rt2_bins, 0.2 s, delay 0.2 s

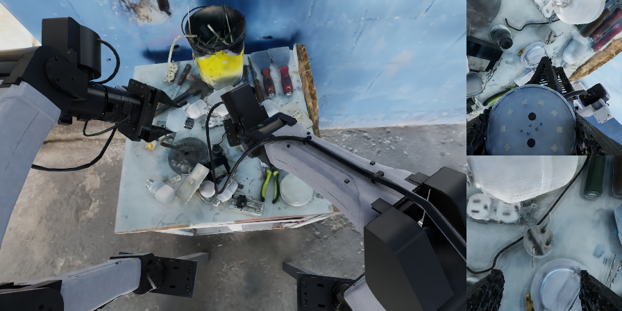R 398 44 90, 56 22 -79, 37 -93 0, 55. L 326 185 227, 33 -50 -80, 81 -29 52, 53. Camera 96 9 613, 37 8 -92, 10 -99 -5

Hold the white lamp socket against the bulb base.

0 133 131 119 128 128 128 105 128 128 128 128 128 128 139
